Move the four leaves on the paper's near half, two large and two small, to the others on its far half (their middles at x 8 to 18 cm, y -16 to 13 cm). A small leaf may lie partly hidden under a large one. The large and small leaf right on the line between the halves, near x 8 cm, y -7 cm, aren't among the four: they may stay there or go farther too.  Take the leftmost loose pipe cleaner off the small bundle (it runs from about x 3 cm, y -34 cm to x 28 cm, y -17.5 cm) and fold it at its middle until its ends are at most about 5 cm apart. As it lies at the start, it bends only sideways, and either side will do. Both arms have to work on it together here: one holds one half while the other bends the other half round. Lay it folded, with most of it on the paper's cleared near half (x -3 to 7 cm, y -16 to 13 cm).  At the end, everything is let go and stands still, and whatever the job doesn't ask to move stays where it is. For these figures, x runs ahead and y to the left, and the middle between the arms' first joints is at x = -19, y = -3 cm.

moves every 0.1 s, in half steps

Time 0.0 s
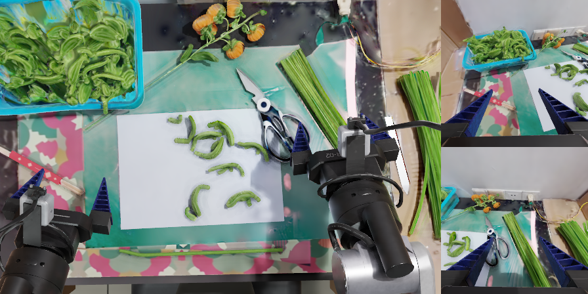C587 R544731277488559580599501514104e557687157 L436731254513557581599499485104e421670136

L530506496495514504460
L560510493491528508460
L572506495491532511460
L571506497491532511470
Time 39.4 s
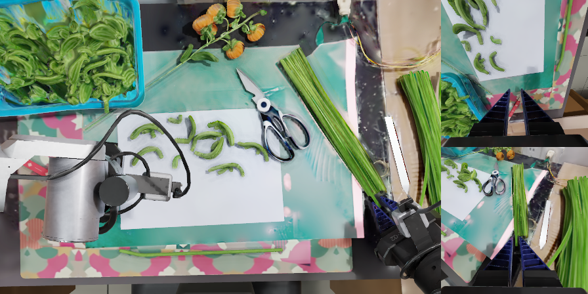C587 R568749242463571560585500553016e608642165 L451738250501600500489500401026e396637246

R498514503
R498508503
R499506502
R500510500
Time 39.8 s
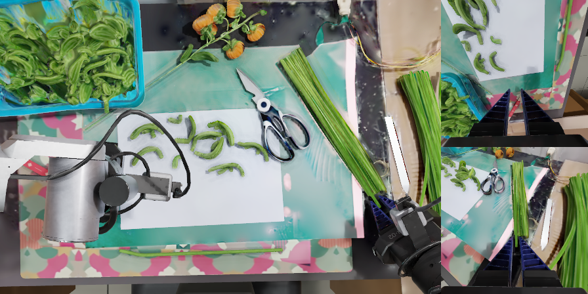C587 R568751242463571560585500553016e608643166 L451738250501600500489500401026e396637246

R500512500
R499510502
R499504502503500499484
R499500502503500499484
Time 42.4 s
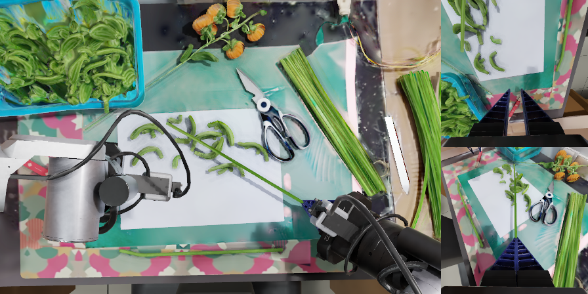C587 R532744241439571536550499587003e609651178 L451738250501600500489500401026e396637246

R440496505500478500498
R432498507500474500498
R439496509501478503498
R442498508499478502498
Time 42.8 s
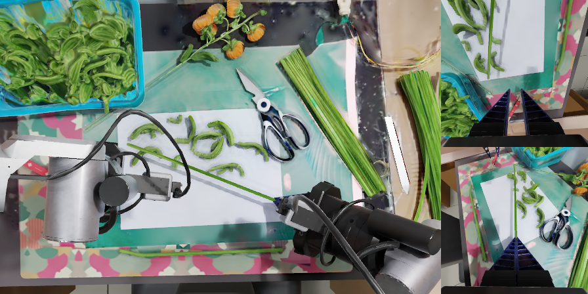C587 R520744242434571525534500594003e606659184 L451738250501600500489500401026e396637246

R440500507500476500498
R444498509502480501498
R470500504500490500498
R475500504500490500498
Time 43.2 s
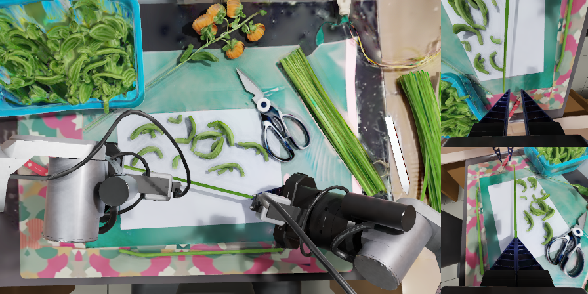C587 R511744243431571517523499597003e603665192 L451738250501600500489500401026e396637246

R472500505500488500498
R471498506499490502498
R478500506499492502498
R482500503500492500498
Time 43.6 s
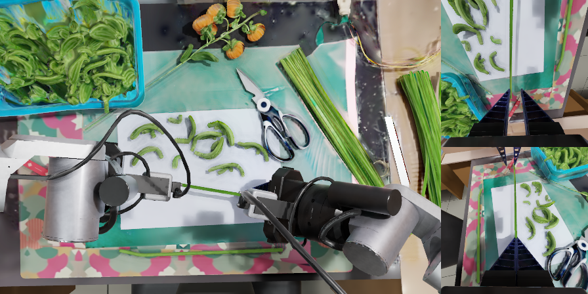C587 R506744244430570512516499599003e601668196 L451738250501600500489500401026e396637246

R486500501
R487500502500496500498
R487500502500496500498
R487500502500494500498
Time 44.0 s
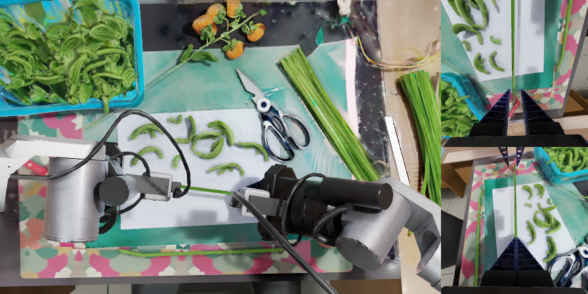C587 R503744245430571510512499599003e599669198 L451738250501600500489500401026e396637246

R487500502
R492500502
hold
hold
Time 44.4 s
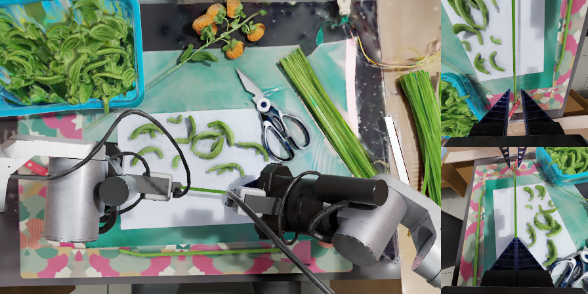C587 R502744245430570509511499599003e598670200 L451738250501600500489500401026e396637246

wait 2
L500512500
L502520501
L500524496
L500520496497498501500
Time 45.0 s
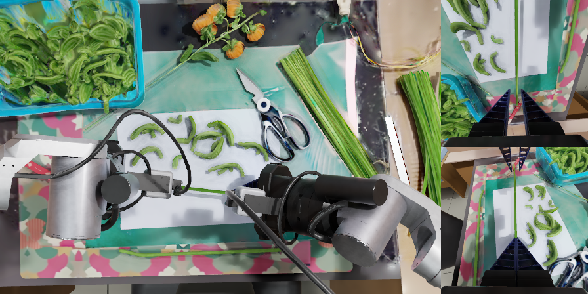C587 R502744245430571509511499599003e598670200 L451741251500600501490501401026e397639246

L500518496
L501512494
L500512493
L501514494
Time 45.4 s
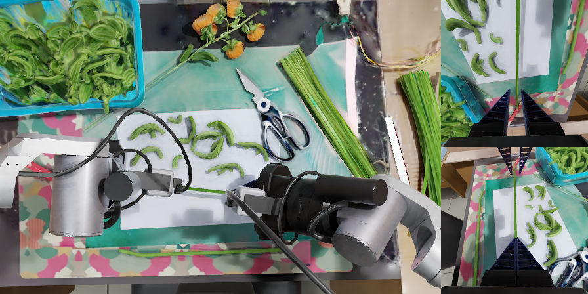C587 R502744245430571509511499599003e598670200 L451743251500600501490501400026e398640247

L501514494
L501512494
L500508493498500499474
L500506493498500499474
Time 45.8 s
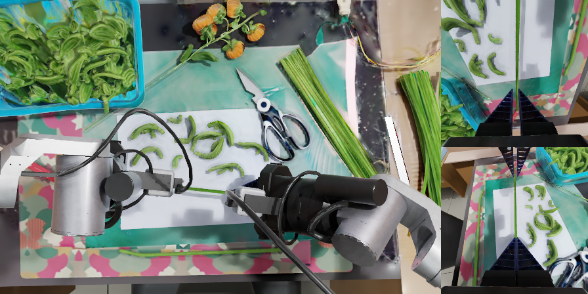C587 R502744245430571509511499599003e598670200 L452745251501600501490501400008e398641246

L499504495498500499487
L499504495
L499502495
L499502495
L500502496
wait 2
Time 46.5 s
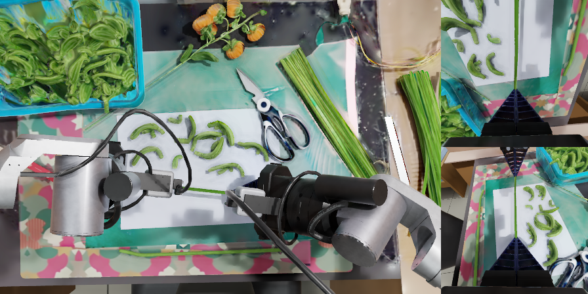C587 R502744245430571508511499599003e598670200 L451745251501600500490500400003e397642246

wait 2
L500500488500482500498
L499500478500466500498
L502500476500464500498
L504500477500464500498
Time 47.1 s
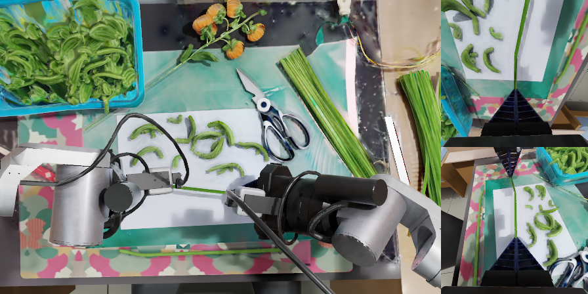C587 R502744245430571509511499599003e598670200 L451745246501600500515500401003e397644245

L506498478500464500498
L506498478500464500498
L508498477502464501498
L510500478502464501498e498528487
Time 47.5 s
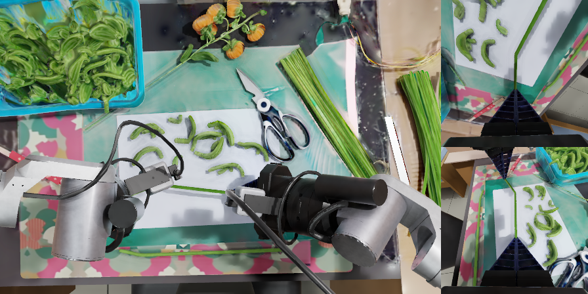C587 R502744245430570509511499599003e598670200 L453745241500600500542500409003e396647244

L512500479500464500498e496530486
L514500480501462498498
L515498481501464498498
L516498484500464500498
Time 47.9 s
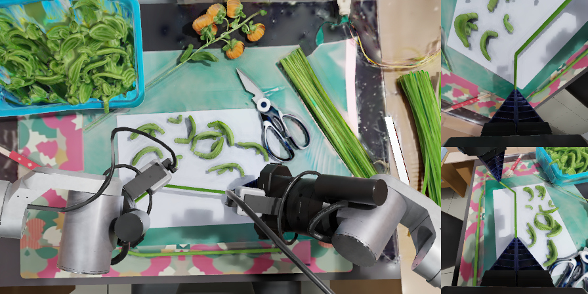C587 R502744245430570509511499599003e598670200 L456745236501600500566500425003e397653242

L518498485500462500498
L520500486500464500498
L520500489500464500498
L522498490502462501498
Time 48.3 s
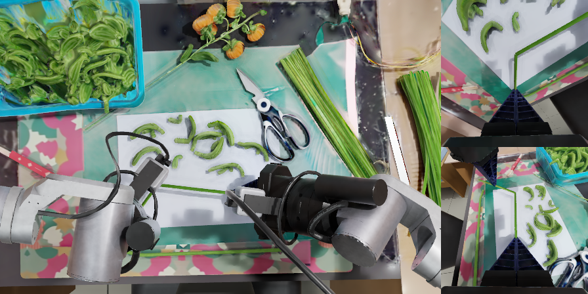C587 R502744245430571509511499599003e598670200 L460745233500600499585499447003e399658241

L523498492503462499498
L523500492501464498498e509534484
L524500495500464500498e512534484
L525500496500462500498
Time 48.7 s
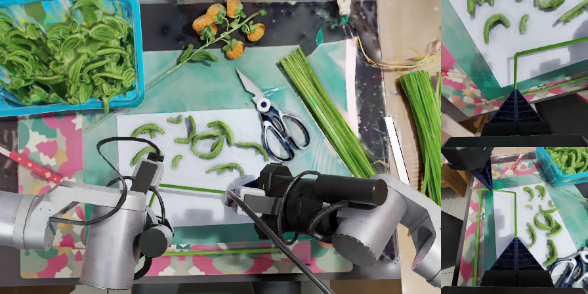C587 R502744245430571509511499599003e598670200 L465745231501600500596499473003e402664238

L524500498502462501498
L525500501502462501498
L524500502500462500498
R500502500 L523502504501462498498
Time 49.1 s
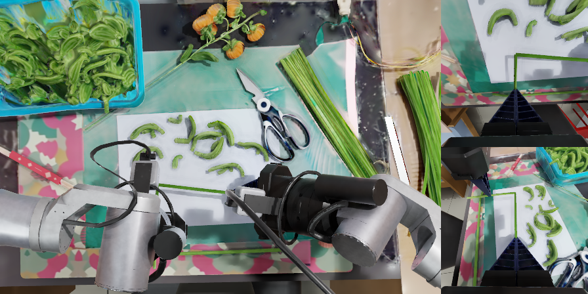C587 R502744245430571509511499599003e598670200 L470745230501600500600499502003e406669237

R500506500 L524506507502462501498
R500508500 L523508508502462501498e521510503
R501510498 L522510510500462500498e519506504
R500510500 L521510512502464501498
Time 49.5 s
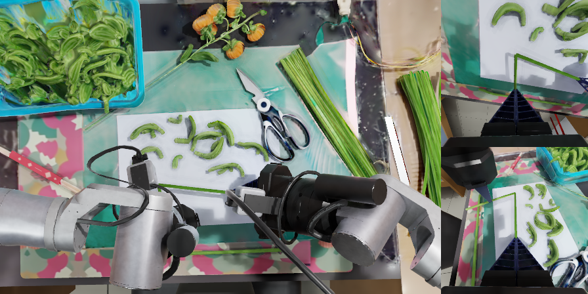C587 R502746245430571509511499599003e598671200 L475747231501600500595499530003e409672236

R498512499 L522512515502462501498
R499514497 L520514514499462502498
R499514497 L518514517499462502498
R499514497 L518514517502460501498e516506500
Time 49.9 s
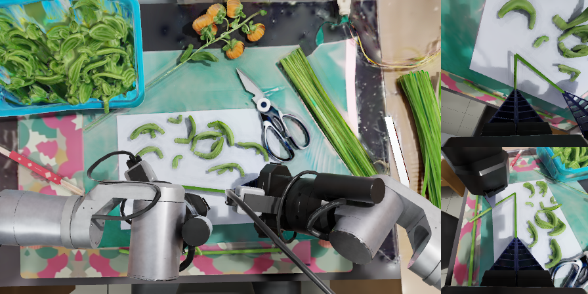C587 R502748245430571509511499599003e597672200 L480749233501600500582499557003e414676235

R499514497e499498511 L517514519502460501498e515504502
R500514500e500498512 L515514522501464503498
R501512503 L515512527502462501498
R500512500 L512512523500462500498
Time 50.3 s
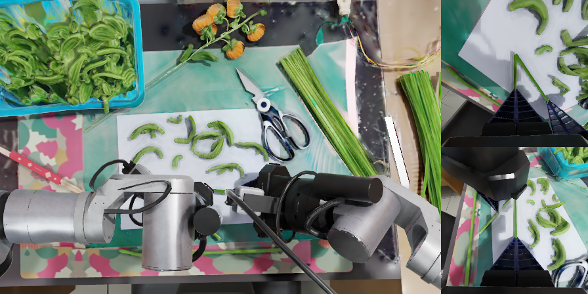C587 R502751245430571509511499599003e597672201 L484752236501600500563499577003e417678234

R500508500 L504508516500478500498
R500506500 L503506515501480503498
R500506500 L503506518501476503498e508496509
R500506500e502494513 L502506517502478501498e506494510
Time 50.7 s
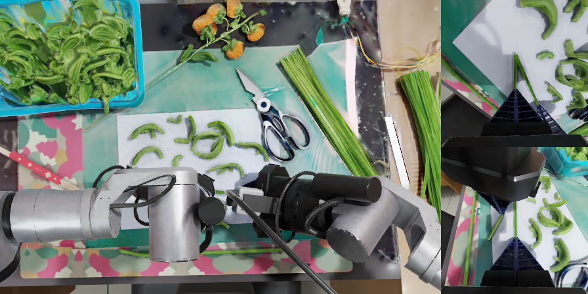C587 R502752245430571508511499599003e597672201 L486753239501600499549500587003e419679234

Re504492514 L498502515502488501498
L499502513502488501498
L502500517502484501498
R502502501 L502502517502484501498
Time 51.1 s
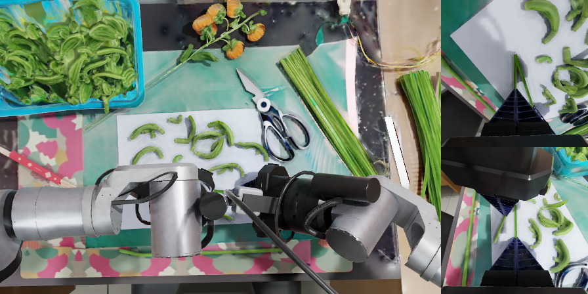C587 R502753245430570509511499599003e597671202 L487753241501600500540500592003e419679234

L501502514501482503498
L500502512501484503498e504492509
L498502508500494500498e499490511
Re503494511 L495500509
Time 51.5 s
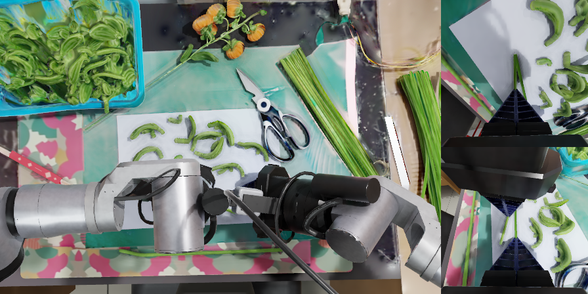C587 R502753245430571508511499599003e597671203 L488754242501600499533500594003e420679235

Re503494511 L496500507
L496500507
L494500506
L494500506
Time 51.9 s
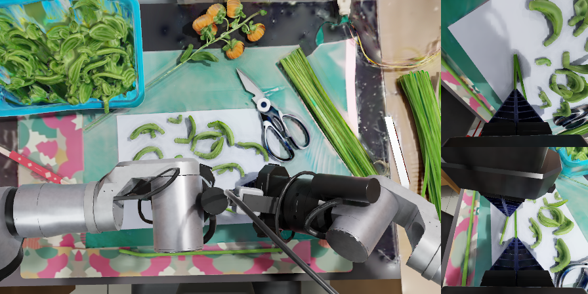C587 R502753245430571508511499599003e597671203 L488754242501600500533500594003e420678235

L495500504
L495500504
L495500504
L496500502
L496500502
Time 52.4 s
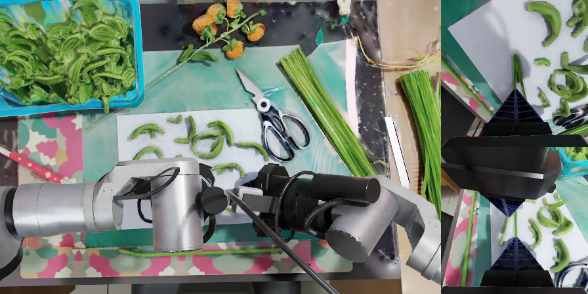C587 R502753245429570509511499599003e597670204 L487754242501600500533500594003e420678235

R501500498500498500514 L496500502501498503514
R501502498500498500511 L496500502501498503510
R500502500500500500506 L503500502501500498506
L507498500
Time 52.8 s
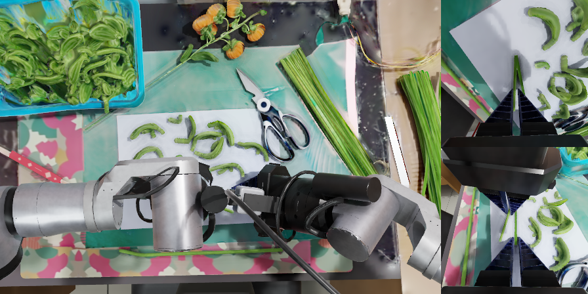C587 R502753245430571508511499599013e597670204 L486754243500600500532500595012e420678235

L504498498
hold
R500466500 L501472498
R502434501 L498444499
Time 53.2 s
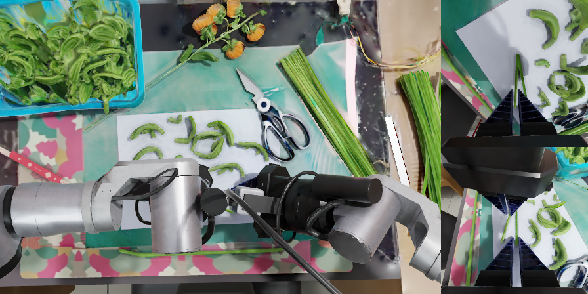C587 R502749245430571508511500599013e599668204 L486750242500600500532500595012e419677236

R509420508500498500538 L486432508503502499538
R516418509500498500538 L472434509503502499538
R522416515502500501523 L459438511500500500524e457450526
R523416513502500501505 L455442511500500500506e451442529
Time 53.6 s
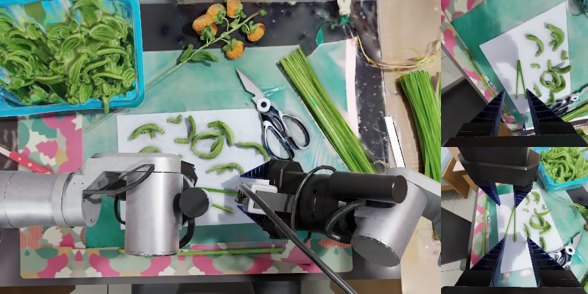C587 R506732246429570507511500599050e605659205 L479737243500600499532501595049e413671240

R515452511 L465456512
R501486505 L481472505
L486480504
L488484505e483460518
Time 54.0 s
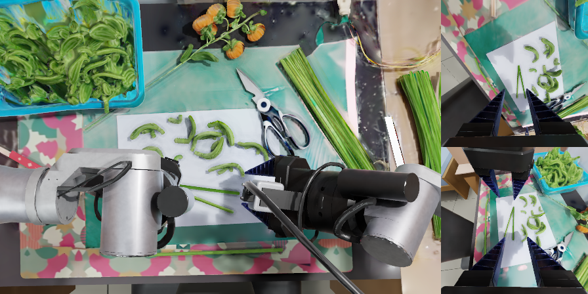C587 R507728247429570508511500599050e606655206 L475732244500600499532501595049e408665242

L491488504e484456521
L490490506
L495490501
L495490501
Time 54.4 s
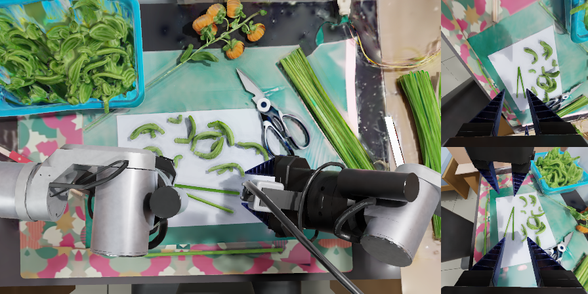C587 R507728248429570508511500599050e606655206 L473730244500600500533500594049e406659244

L494490503e488472509
L494492503e490470510
L496496502
hold
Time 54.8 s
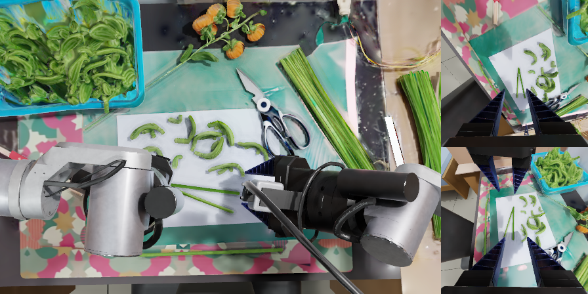C587 R507728248429570508511500599050e606655206 L472729245500600500533500594049e405656245

hold
hold
hold
hold
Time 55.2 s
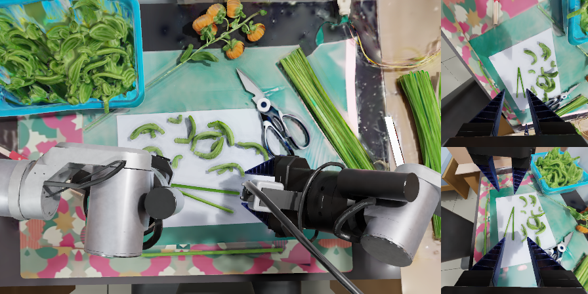C587 R507728248429570508511500599050e606655206 L472729245500600500533500594049e405656245

hold
hold
hold
hold
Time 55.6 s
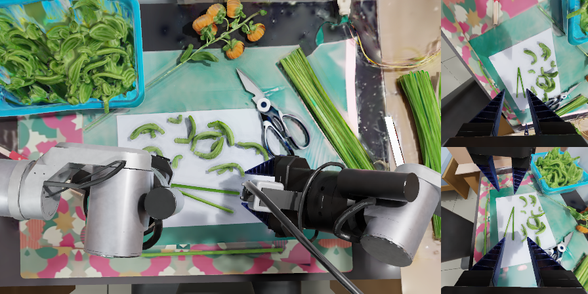C587 R507728248429570508511500599050e606655206 L472729245500600500533500594049e405656245

hold
hold
hold
hold
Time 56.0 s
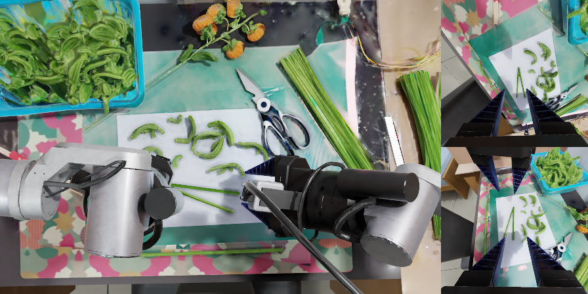C587 R507728248429570508511500599050e606655206 L472729245500600500533500594049e405656245

done
